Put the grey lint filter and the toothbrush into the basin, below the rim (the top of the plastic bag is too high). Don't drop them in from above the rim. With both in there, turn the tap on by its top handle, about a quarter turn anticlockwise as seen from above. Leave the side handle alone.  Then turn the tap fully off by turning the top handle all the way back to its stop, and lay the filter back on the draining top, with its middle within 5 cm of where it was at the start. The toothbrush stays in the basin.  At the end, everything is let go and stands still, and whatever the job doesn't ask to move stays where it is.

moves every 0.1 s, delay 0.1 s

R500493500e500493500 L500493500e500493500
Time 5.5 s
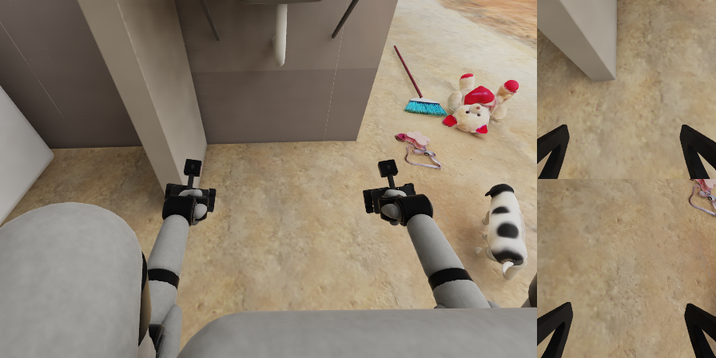C546 R589659384515567573597478500089e577604267 L442657385485565574598521501089e456604268

R501484501e500486500 L499486499e500486499
R501478501e500480500 L499481499e500481499
R500477501e500478500 L499479500e500479500
R501477501e500478500 L499478500e500478500
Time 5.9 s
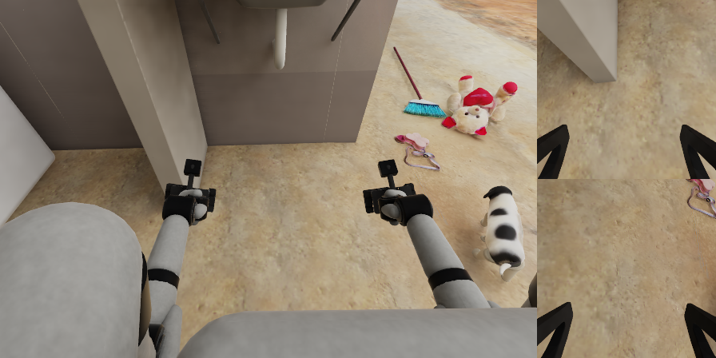C546 R587657382515567573597478501089e575603266 L440656383484565574598521502089e454603266

R501477501e500478500 L500478500e500478500
R501476501e500478500 L500478500e500478499
R501476501e500478500 L500478500e500478499
R501477501e500478500 L500478500e500478499
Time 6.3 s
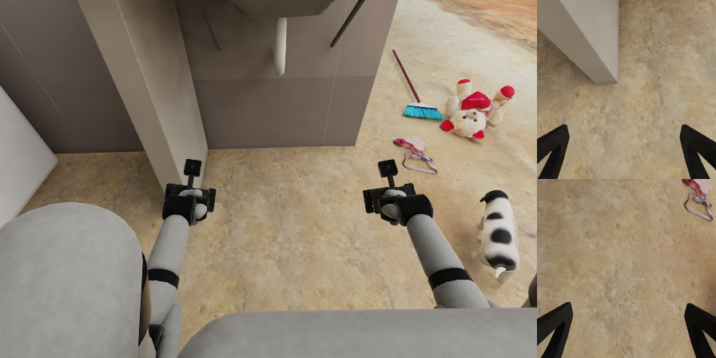C547 R587658380516567573597478499089e574604264 L440656383486565574598521500089e453603266

R501477501e500478500 L500478500e500478499
R501476501e500478500 L500478500e500478499
R501476501e500478500 L500478500e500478499
R501476500e500478500 L500478500e500478499
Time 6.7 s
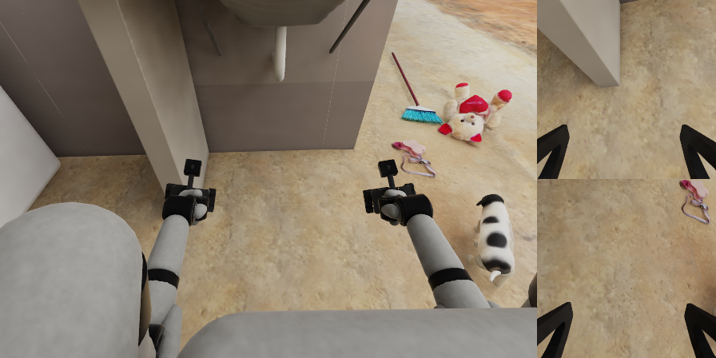C546 R588656384515567573597477500089e576602268 L441655385484565574598521502089e455602268

R501476500e500477500 L500478500e500478499
R501477501e500477500 L500478499e500478499
R501477501e500477501 L500478499e500478499
R501476501e500478500 L500478500e500478500
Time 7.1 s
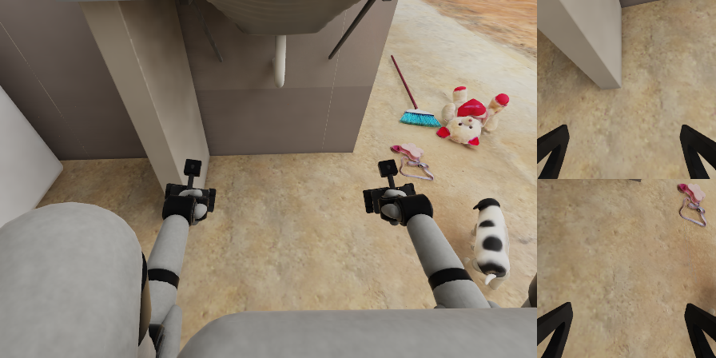C546 R586658379516567573597477500089e573604263 L439656381485565574598521501089e452603264

R501476501e500478500 L500478500e500478500
R500477501e500478500 L500478500e500478500
R501476501e500478500 L500478500e500478500
R501476501e500478500 L500478500e500478500
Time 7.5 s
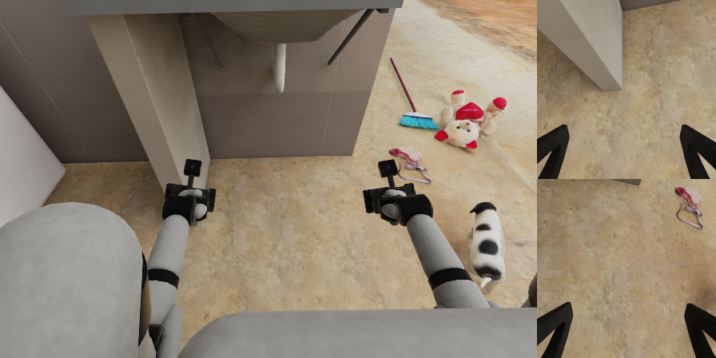C546 R587658382515567573597477501089e576604266 L440656382484565574598521502089e455603265

R501477501e501478500 L500478500e500478500
R501477500e501478500 L500478500e500478500
R501476501e500478500 L500478500e500478500
R500476501e500478500 L500478500e500478500
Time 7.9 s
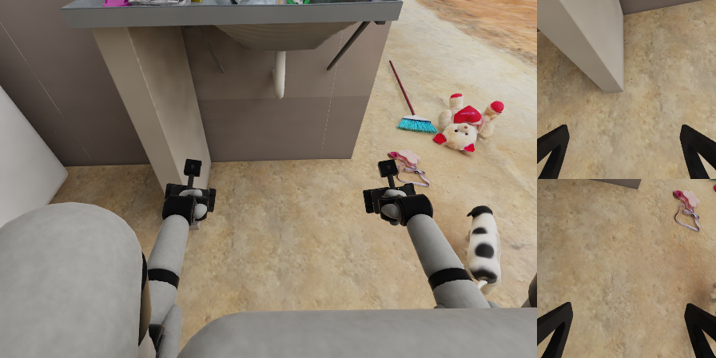C546 R590657384516567573597477500089e578602268 L443655386485565574598521501089e456602269

R500477501e500478500 L500478500e500478500
R501477500e500478500 L500478500e500478500
R501476501e500478500 L500478500e500478500
R501476501e500478500 L500478500e500478500
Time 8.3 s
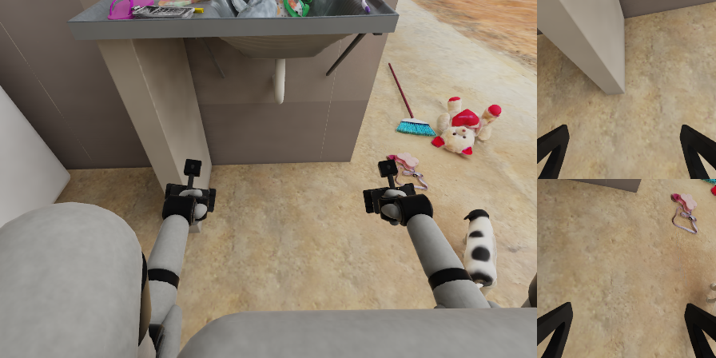C545 R587655384515567573597477501089e577601268 L441654384484565574598521502089e456601267

R500477501e500478500 L500478500e500478500
R500477500e500478500 L500478500e500478500
R501477501e500477500 L500478500e500478500
R501477501e500477500 L500478500e500478500
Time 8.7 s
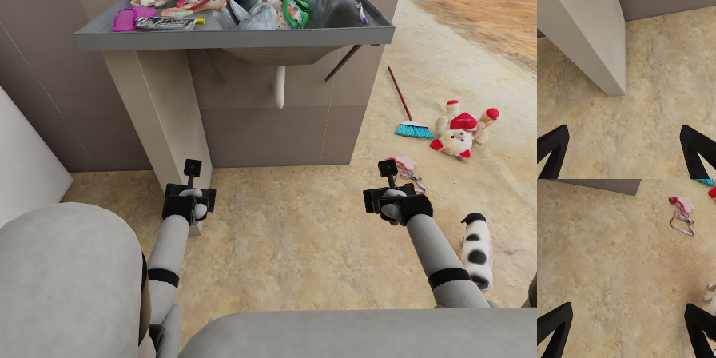C546 R586655384515567573597477501089e575600268 L440653384484565574598521502089e454600267

R500476501e500478500 L500478500e500478500
R500476501e500478500 L500478500e500478500
R501477500e500478500 L500478499e500478500
R501477501e500478500 L500478500e500478500
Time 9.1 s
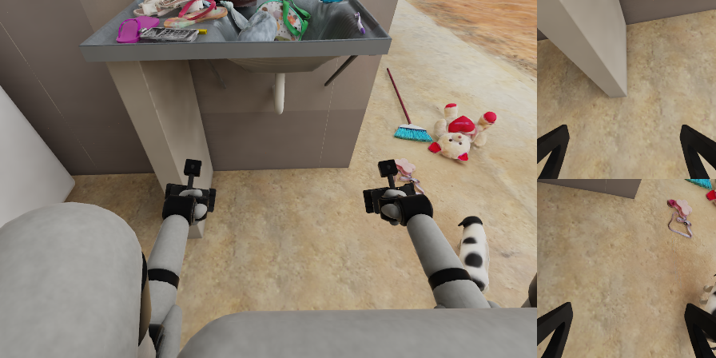C546 R586655383516567573597477499089e573601267 L440654386486565574598521500089e452601269

R501476501e500478500 L500478500e500478500
R501476501e500478500 L500478500e500478500
R501476501e500477500 L500477500e500478500
R500477501e500477500 L500477500e500478500
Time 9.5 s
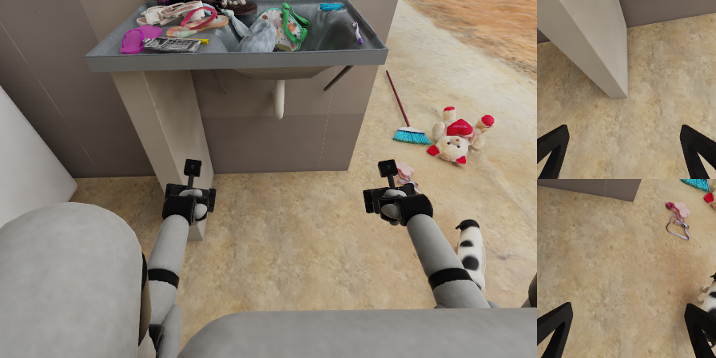C545 R587655387515567573597477500089e575601271 L441654388485565574598521502089e454601271

R501477501e500478500 L499477500e500478500
R501476501e500478500 L499478500e500478500
R501476501e500478500 L499478500e500478500
R501476500e500478500 L499477500e500478500
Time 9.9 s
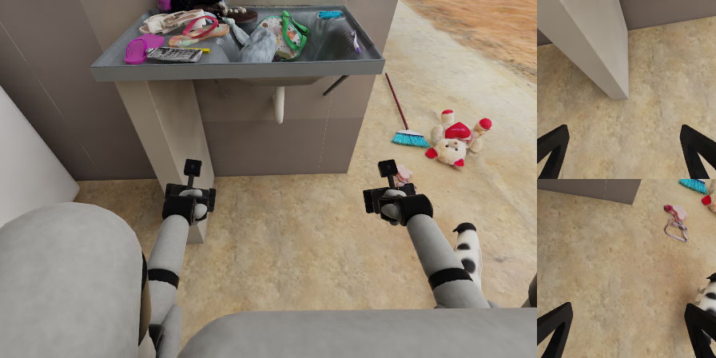C546 R586654383515567573597477501089e575600267 L440652384484565574598521502089e454600267

R501477500e500478500 L499477501e500478500
R501477501e500477500 L499477500e500478500
R501476501e500477501 L499477500e500478500
R500476501e500478500 L499478500e500478500
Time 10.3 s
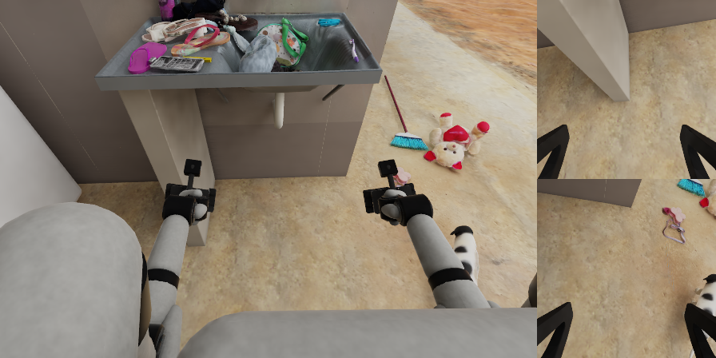C547 R588657381516567573597477500089e575603265 L441656383485565574598521501089e454603266

R501476501e500478500 L499478500e500478500
R501477501e500478500 L499477500e500478500
R501477501e501478500 L499477500e500478500
R501476501e501478500 L499477500e500478500
